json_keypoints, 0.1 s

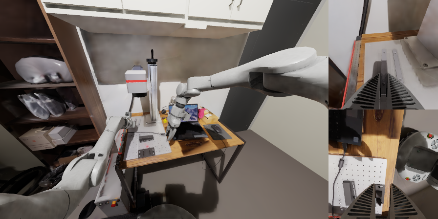R 520 0 166, -8 27 -96, -95 -30 0, 35. L 794 340 54, 75 5 -66, 4 -100 -3, 14. Base. Camera 43 24 657, 87 1 -50, 1 -100 0
{"right": {"points": [530.5, -33.0, 281.3, 546.6, 7.9, 166.3, 494.2, -8.8, 166.2]}, "left": {"points": [703.6, 333.9, 132.4, 794.6, 323.2, 53.2, 793.2, 357.0, 54.1]}, "base": [0.0, 0.0, 0.000]}

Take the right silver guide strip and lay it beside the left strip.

{"right": {"points": [530.5, -33.0, 281.2, 546.8, 7.8, 166.1, 493.6, -9.1, 166.1]}, "left": {"points": [704.4, 331.4, 131.6, 795.0, 323.8, 52.1, 793.8, 351.1, 52.8]}}
